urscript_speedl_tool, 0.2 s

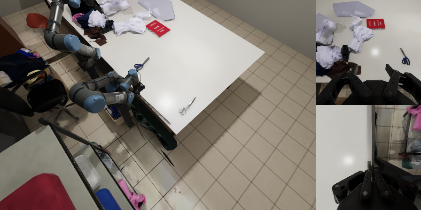R -172 1272 763, 8 99 -8, -71 0 -71, 3. L -554 864 1459, 36 88 32, 67 0 -74, 88. Camera 1300, 2 89 45, 100 -2 0

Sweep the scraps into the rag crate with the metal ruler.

speedl(in_tool([0.001, -0.007, -0.012, 0.01, -0.01, 0.01]), a=5) # right
rq_move(254) # right
speedl(in_tool([0.000, 0.000, 0.000, 0.00, 0.00, 0.00]), a=5) # left
rq_move(0) # left
